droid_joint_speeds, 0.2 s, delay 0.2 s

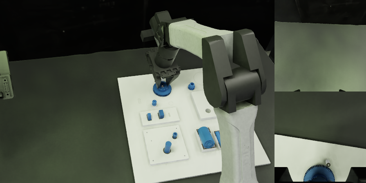R joints 7 124 96 -45 0 0, 439 -194 34, 29 4 -96, 13 -99 0, 30. L joints 1 74 70 -42 0 0, 332 253 215, 70 1 -72, 1 -100 0, 73. Camera -107 12 714, 61 -14 -78, -20 -98 2

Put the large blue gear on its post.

[0.00, 0.01, -0.06, 0.06, 0.00, 0.00, 0.75, 0.00, 0.00, 0.00, 0.00, 0.00, 0.00, 0.01]
